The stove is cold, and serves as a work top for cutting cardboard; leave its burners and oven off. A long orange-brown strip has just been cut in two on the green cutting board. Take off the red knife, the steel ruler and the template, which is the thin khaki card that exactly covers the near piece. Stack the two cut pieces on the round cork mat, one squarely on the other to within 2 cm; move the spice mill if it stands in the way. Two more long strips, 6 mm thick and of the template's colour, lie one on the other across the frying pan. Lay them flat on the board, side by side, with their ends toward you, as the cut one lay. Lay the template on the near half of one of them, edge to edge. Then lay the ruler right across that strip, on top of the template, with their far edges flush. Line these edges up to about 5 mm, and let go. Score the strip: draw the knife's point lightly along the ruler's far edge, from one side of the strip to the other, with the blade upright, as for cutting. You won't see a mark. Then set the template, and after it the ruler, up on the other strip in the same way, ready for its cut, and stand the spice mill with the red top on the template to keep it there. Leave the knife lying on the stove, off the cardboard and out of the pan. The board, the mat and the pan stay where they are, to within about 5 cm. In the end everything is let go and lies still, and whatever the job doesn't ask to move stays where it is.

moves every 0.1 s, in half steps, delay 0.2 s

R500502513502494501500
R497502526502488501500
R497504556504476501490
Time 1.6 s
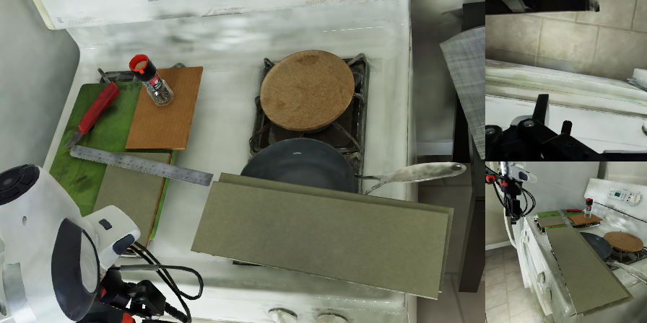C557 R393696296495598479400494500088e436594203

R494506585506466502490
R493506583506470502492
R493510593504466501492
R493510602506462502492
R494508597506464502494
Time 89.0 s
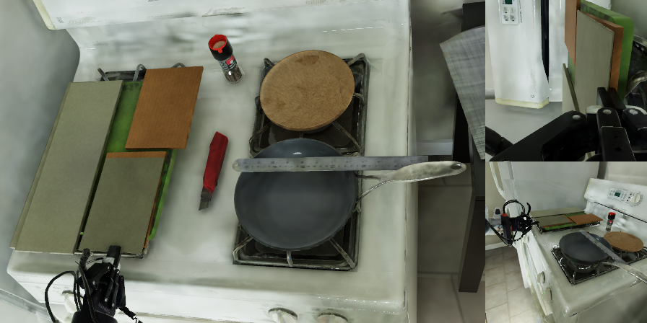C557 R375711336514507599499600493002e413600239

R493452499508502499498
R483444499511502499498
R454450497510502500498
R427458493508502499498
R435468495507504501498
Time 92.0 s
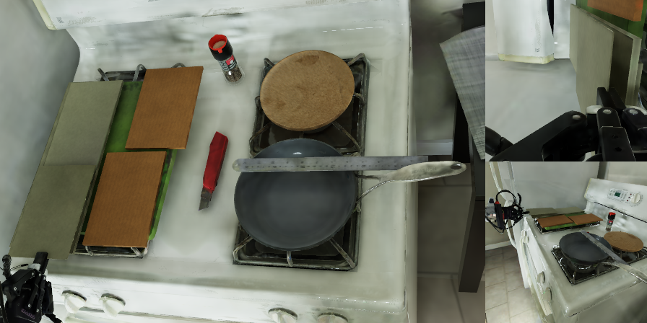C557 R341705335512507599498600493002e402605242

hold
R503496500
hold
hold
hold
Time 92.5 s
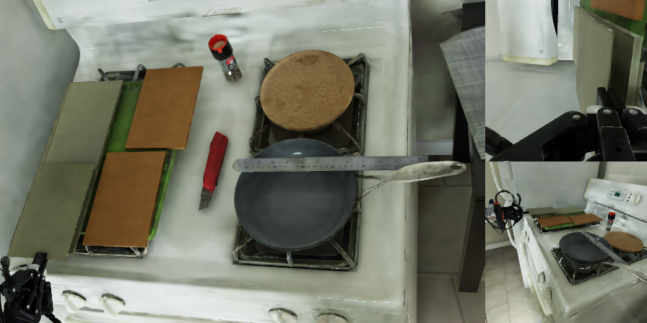C557 R341705335513506599499600494002e401606243

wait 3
R501500498
R501502498
R501506498
R501512498
R500518500
R500524500
R500522500
R498522499
R497522500
R496520502
R496520502
R495516503
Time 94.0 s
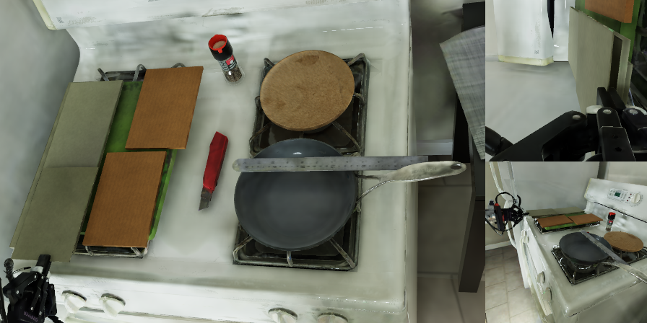C557 R342708334513506599501600493002e400607244

R493512502
R493510502
R493510502
R495508503
R495508503
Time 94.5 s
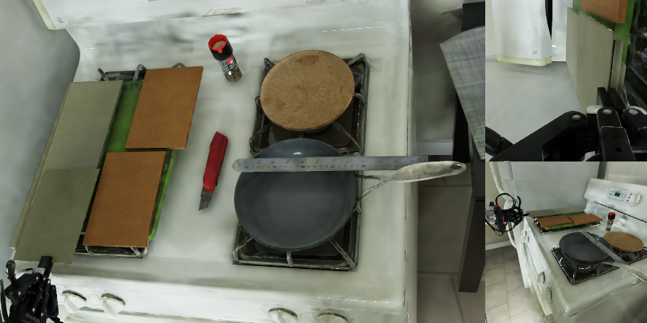C557 R342709334513506599500600494002e400607244

R495506503
R498504503
R498504503
hold
hold
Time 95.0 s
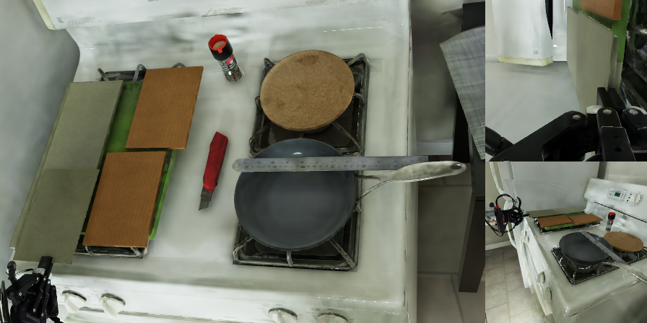C557 R341709334513505599499600495002e399608245

hold
R502502501497498500520
R502502501497498500520
R502502501497500500519
R503500500498500499509
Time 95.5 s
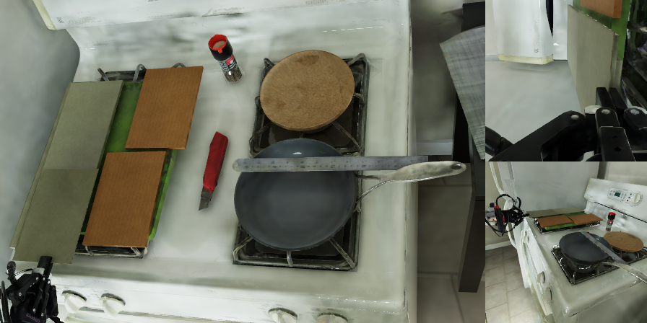C557 R341710334513505599499600495013e399608245

hold
hold
hold
hold
R503496500
R503496500
R503496500
R503496500
R501496498
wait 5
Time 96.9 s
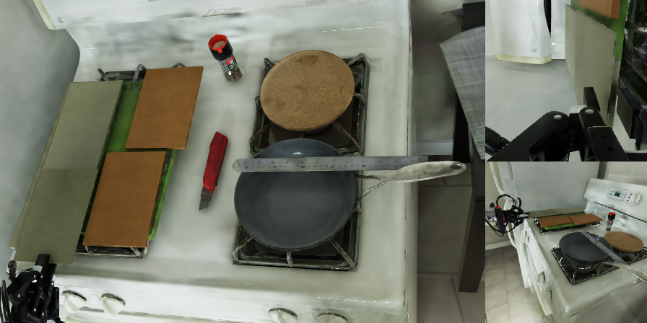C557 R341710335512506599499600494023e399608245

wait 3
R500502497
R499502492
R498502483
R495500473
R501500463
R509500456499502502500
R539500457498502503500
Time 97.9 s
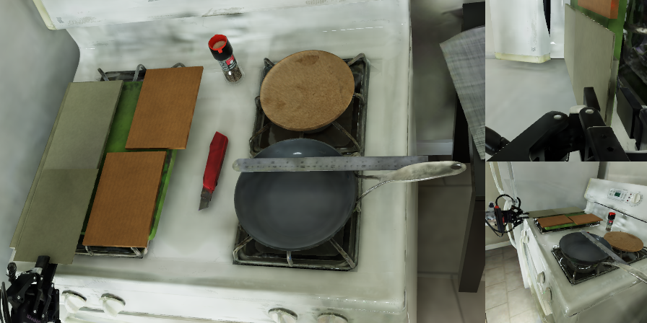C557 R341710333512507599500600493023e399607244

R566500458496504502500
R564498467498504503500
R577498477496504505505
R585498486497504508505
R595500493495504509500
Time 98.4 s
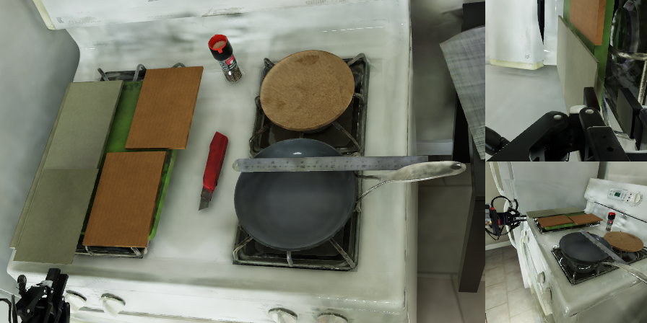C557 R349711327513509599502600491023e403604241

R590498505497504508500
R576496514498502509500
R558492520499500507500
R544494522502498507500
R532494520502498507500
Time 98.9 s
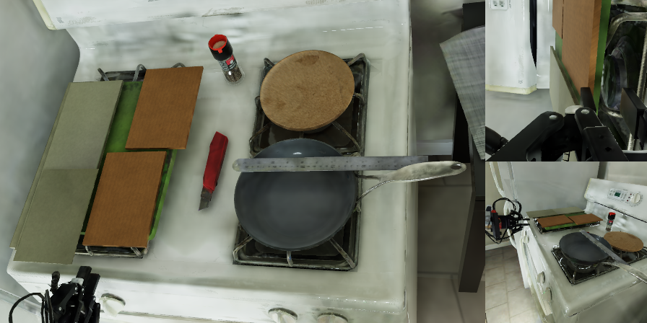C557 R365712328516513598501599487028e410601238

R522496515502496507500
R516498512502496507500
R513496513502496507500
R513496516502498507500
R512496517502498507500
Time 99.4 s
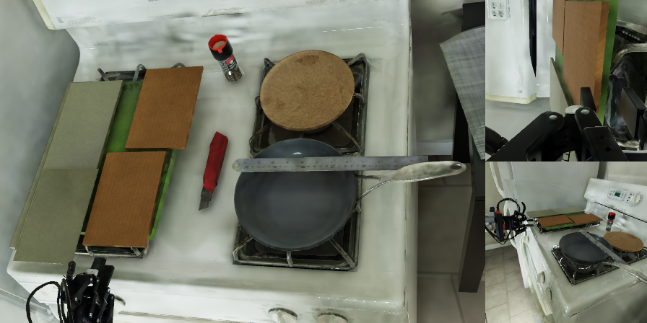C557 R370712330516513598500599487028e413599237

R512496517503498505500
R509498515503498505500
R505500509503498505500
R501500506502498507500
R498498506502498507500
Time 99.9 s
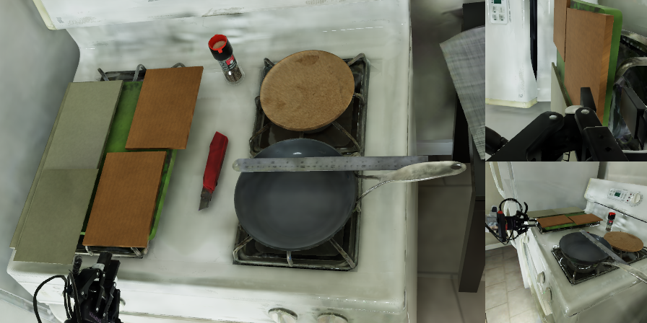C557 R373711332516513598501599487028e414599237

R498498506502498507500
R498498506502498507500
R498498506
hold
hold
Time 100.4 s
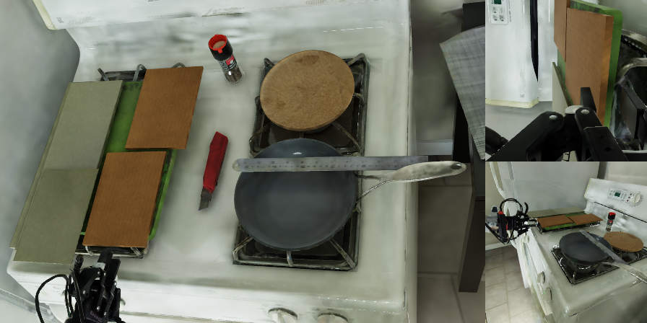C557 R372711332515513598498599488028e414599237

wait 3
R499500502
R499500504
R500500510
R500500516
R501500521
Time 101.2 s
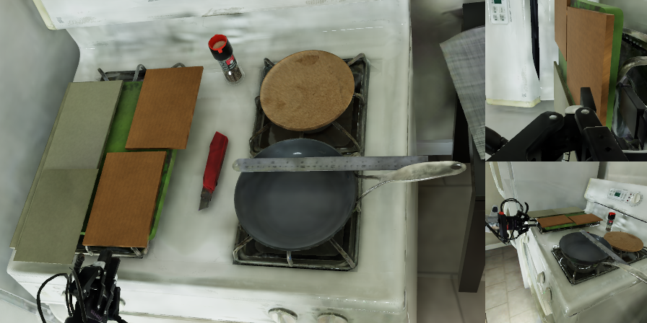C557 R373711333515512598498599488028e414599237

R500502526501500498500
R499502527
R499504527
R495508522
R495510522
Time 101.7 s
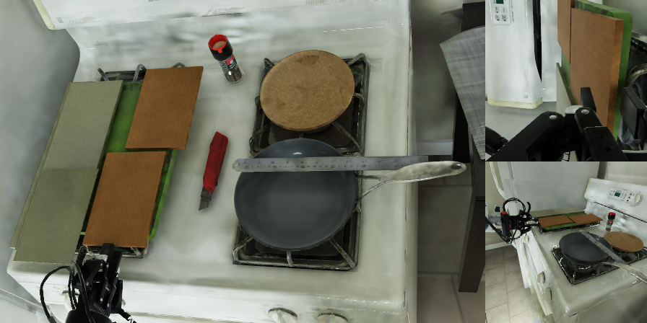C557 R374710337514511598498599489028e415599238

R494512523
R494512521
R494512518
R492514517
R492514514
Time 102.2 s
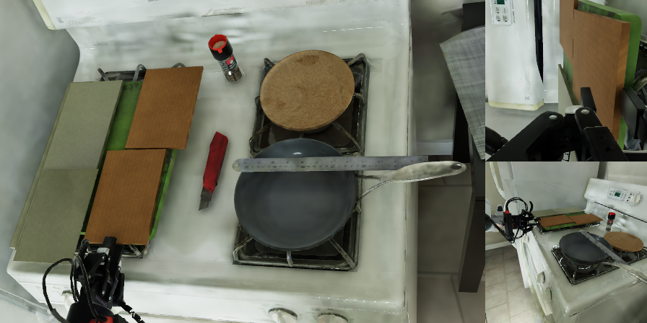C557 R374710339514511598498599489028e415599239

R493514512
R493512509
R493512509
R493512509
R493512509
R493512509
R495508506
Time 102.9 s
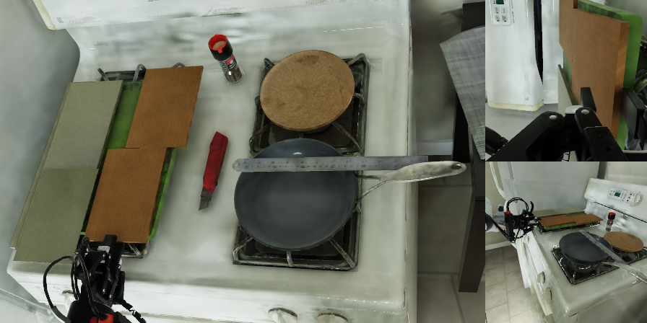C557 R374710340514512598498599489028e415599239

R498504503
hold
hold
R501494498
R501494498
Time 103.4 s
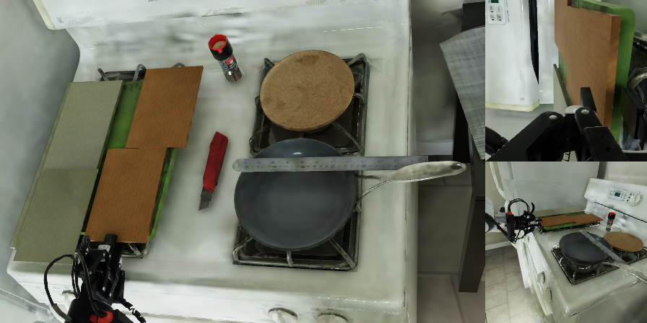C557 R373712341515512598498599488028e413600241

R501494498
R501494498
R501494498
R501494498
R501494498
R501494498500500500473
R501496498500500500473
R501496498500500500476
R501498498500500500485
R502500497500500500494
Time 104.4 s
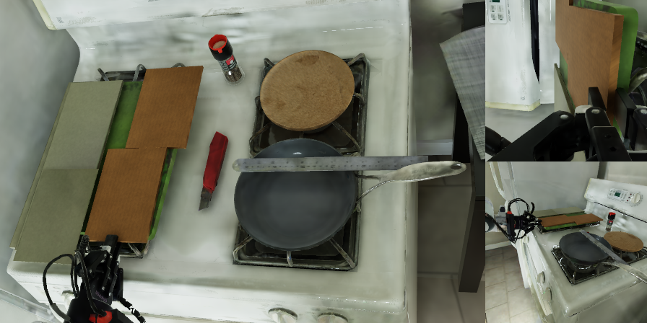C557 R373711341515512598498599488007e414600241

R502500497500500500494
R502500497500500500494
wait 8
R501502498
R503502500
R510502497500504500494
R517500498
R520500498500506500494
R522500497499508502494
R520490498502508501494
R518482496503506500494
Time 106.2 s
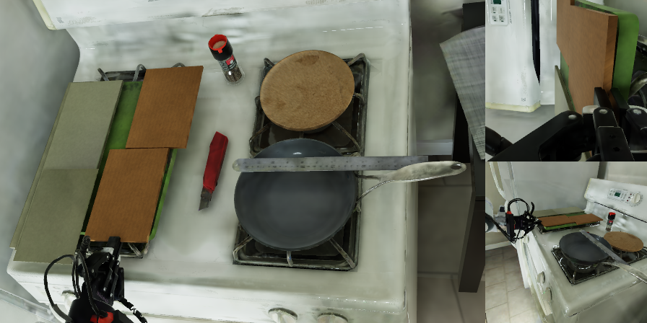C557 R375711340515512598499599488007e414600240

R520456498506508499494
R521436496510510497494
R525406497511514499494
R527384495510516497494
R539386508506522499494
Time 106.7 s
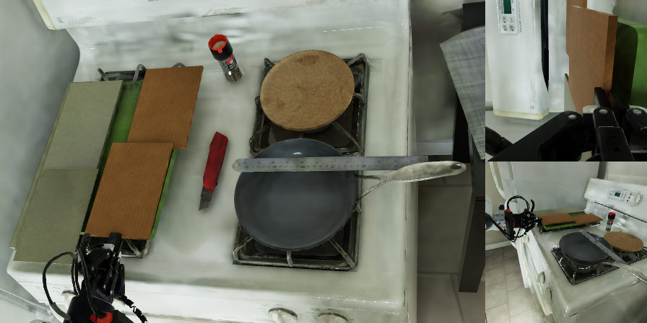C557 R377704341519508598498600492007e417598236

R551394522502526501494
R563430540498528503494
R569462557492530507494
R568490569488530509494
R565502576485530509494
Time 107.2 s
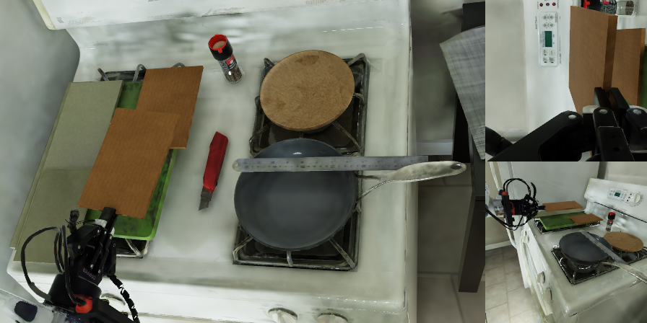C557 R387686345534504594497600496007e425595229

R561508581485530509494
R558512584485528509494
R536516567487520507494
R536518567487522507494
R540518569487524507494
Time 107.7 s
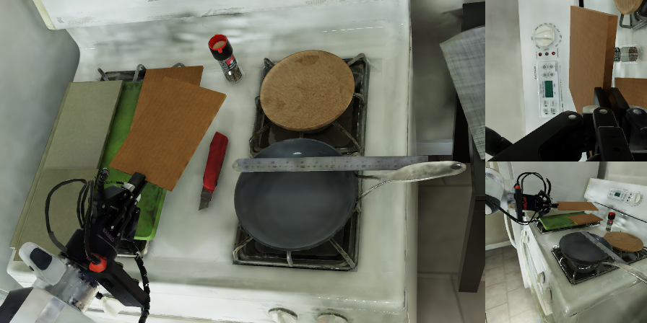C557 R401683356549511587492599492007e426595232

R548516578485526509494
R535516566489520507494
R538516568489520507494
R543518572488522509494
R549516580487526510494
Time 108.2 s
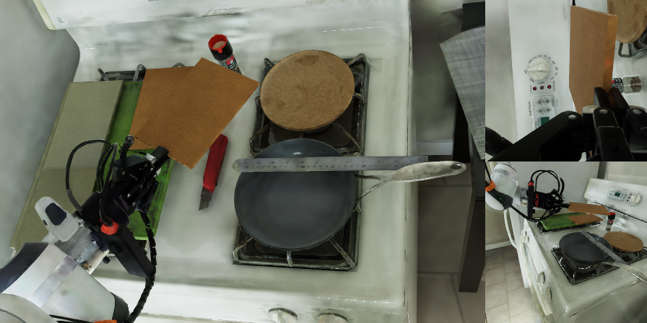C557 R410683366560516579487599490007e425597238

R535516568488520509494
R537516573488522509494
R540518575488522509494
R550518582488526509494
R535518568489520507494
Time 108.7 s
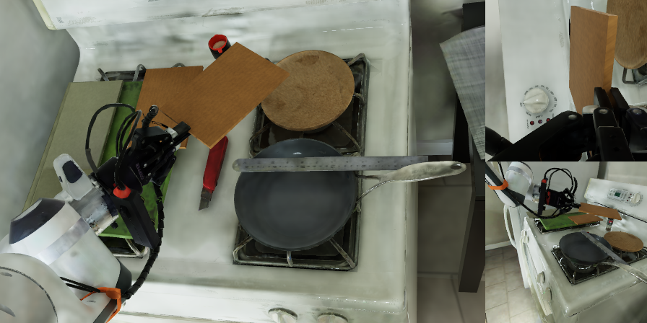C557 R420682375570522568482597487007e423599245

R537518573491520508494
R539518577490522510494
R550516585489526511494
R535516571491520508494
R538518571490520510494
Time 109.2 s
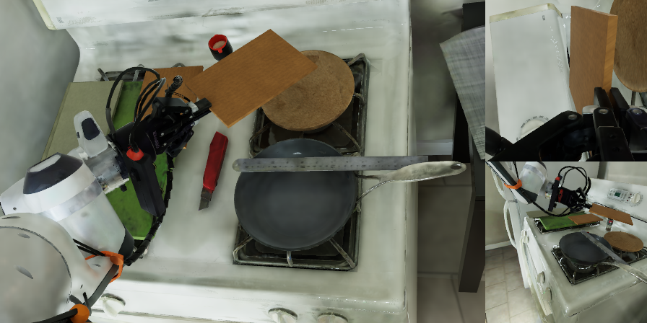C557 R431681387578529555475596486007e422603254

R536524564489520511494
R537522563489520511494
R531520558490516510494
R527524549490514513494
R522526540490514515494
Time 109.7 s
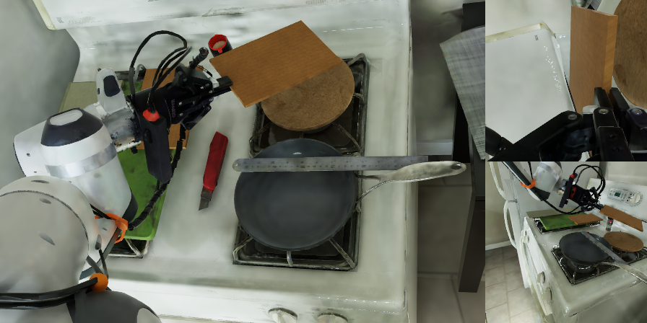C557 R439682394582535546469594484007e422607261

R518526535490512515494
R515524532492510514494
R511524531493508512494
R506524528494506511494
R505526527494506511494
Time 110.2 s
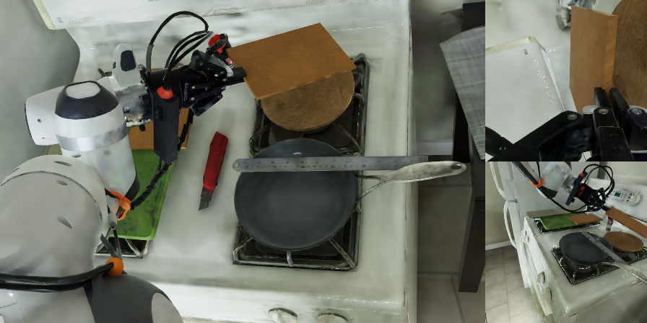C557 R444683397582543538461590483007e423610266

R506528525493506512494
R506526525493504512494
R504522524494502511494
R498520522497500508494
R494520521498500506494
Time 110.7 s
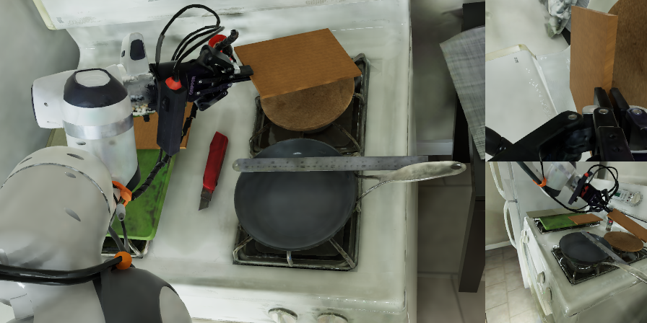C557 R446685399581548534456588482007e423612268

R491520518
R491520518
R491520518
R493516515
R496510512
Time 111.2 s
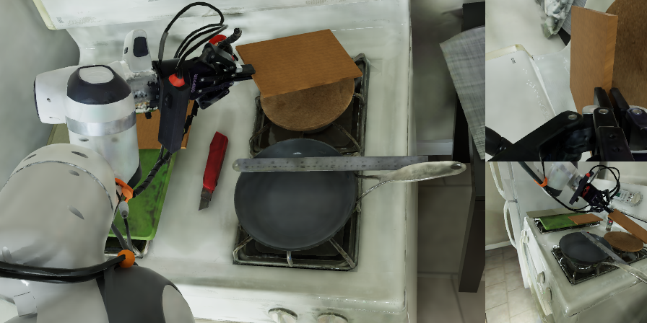C557 R446686400580549534455587481007e424613269

R499504507
hold
hold
hold
hold
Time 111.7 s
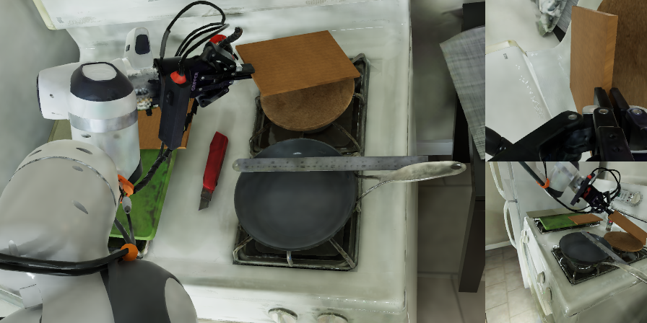C557 R445687402580550533454587481007e423614270

R498500496
R501500496
R501500496
R501500496
R501500496
R501500496
R501502496
R499506494
R498512493
R498518493
R496524492
R496528492
R495532493
R494532495504500501494
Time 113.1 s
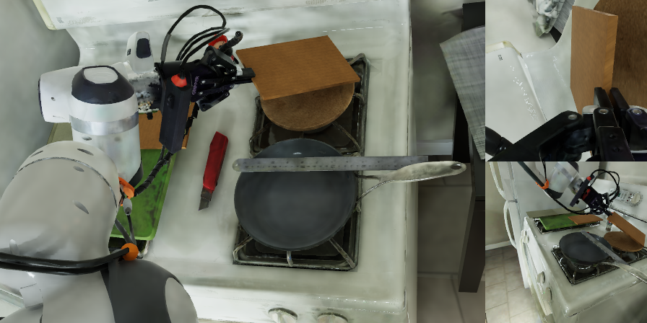C557 R445691400580551533454586479007e423614270

R490536497
R488536499506500499494
R486540499506500499514
R483550499506500499500
R483558499506498499509
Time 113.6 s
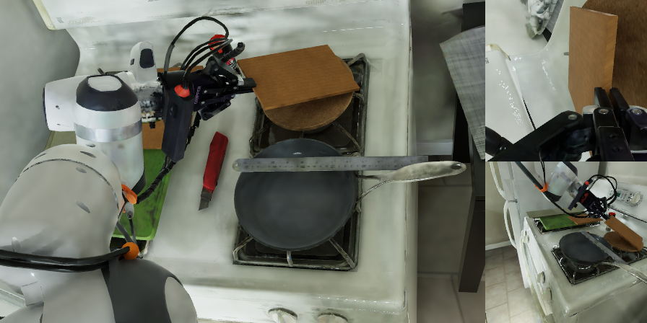C557 R444695399579551533453586479007e423615271

R484556500507500498500
R488550503508500496500
R489544504508500496500
R492530507508498496500
R494526508507498495510
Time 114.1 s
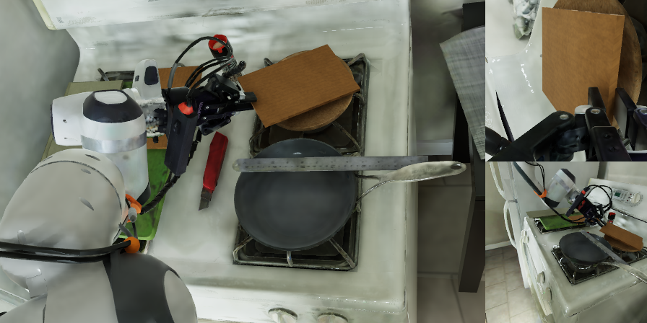C557 R441705397579553532452585478016e422617273

R495522509507498495510
R495522509508500496508
R495522509508500496507
R495520509508500496507
R497520510508498496505
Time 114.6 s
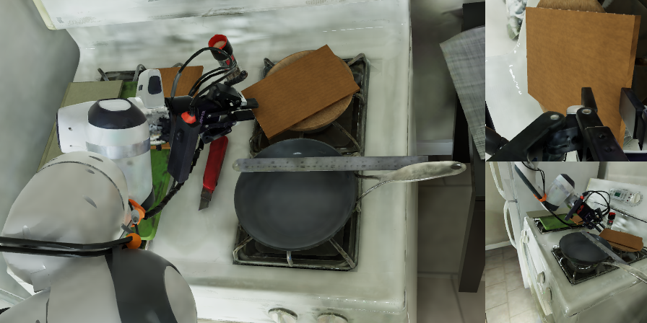C557 R440710397579553532452585478028e421619274

R497514510509498495500
R499512512509498495500
R497510510507498495500
R498508509507498495500
R498504509507500495500
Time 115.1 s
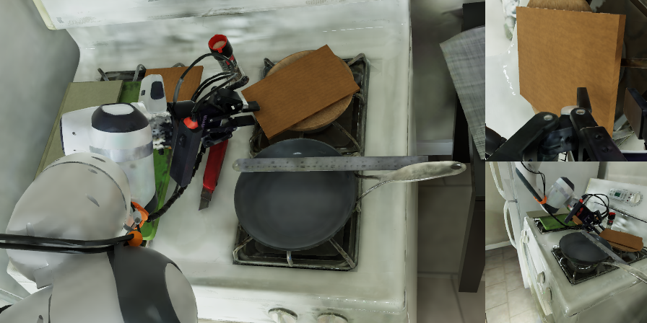C557 R440713397579553532452585478033e421620275

R497502510508500496500
R499500512508500496500
R499500512508500496500
R499500512508498496500
R500500510507498495500
R499500507
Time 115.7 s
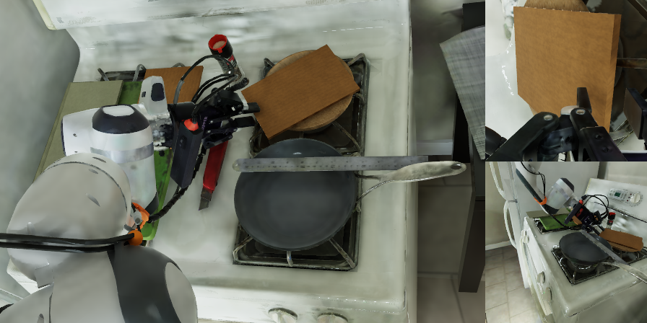C557 R440714397579552533452585479033e420620276

R502500504
R502498504
R503496502
R500498503
R500498503
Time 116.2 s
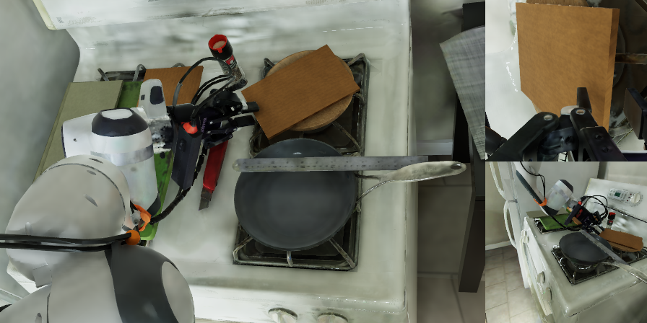C557 R440714398580550535454587481033e420621276

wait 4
R498500499
R495498496
R491494495
R488488493
R488472493
R490458490
R496430486
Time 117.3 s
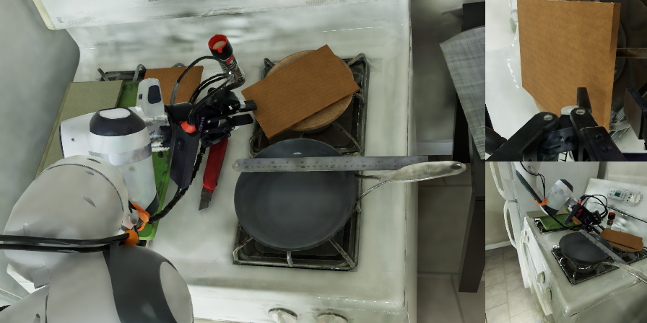C557 R438712399579550536454587481033e419620275

R499408482
R498388480496504505500
R495382478497506508500
R482402478500508520511
R472428481502510530511
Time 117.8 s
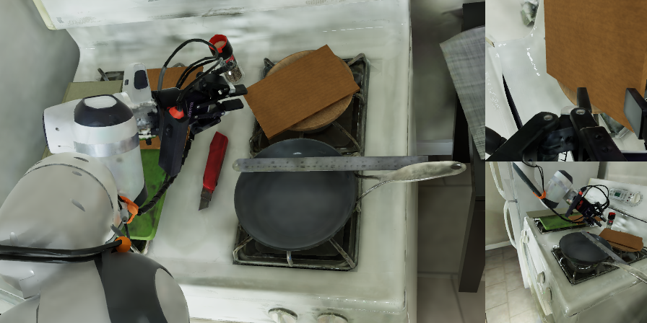C557 R437698401578550538453587483033e420617272

R461458485505510539516
R455478492507510546507
R452488500509508550514
R452490503512510553507
R451490504513510554510
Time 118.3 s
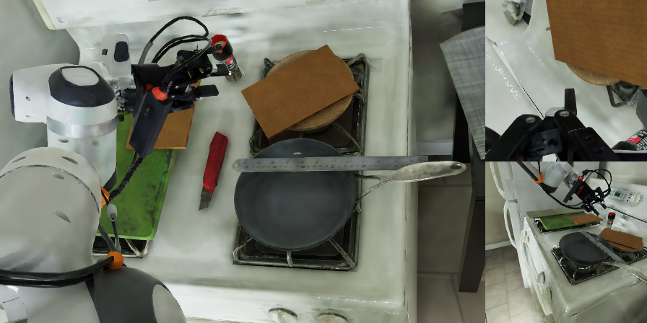C557 R430688401567563538434575491053e423612267

R448488502515512555505
R446488503515512555505
R445486502515512555500
R443498514515512552500
R442508525513510551500
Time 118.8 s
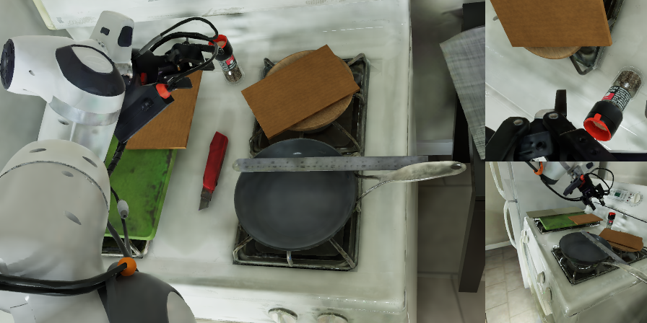C557 R420686406544579543412547503064e426610266

R443526539509510543500
R445540553509508537500
R446548565507508533500
R446554575506506531500
R448554579505506529500
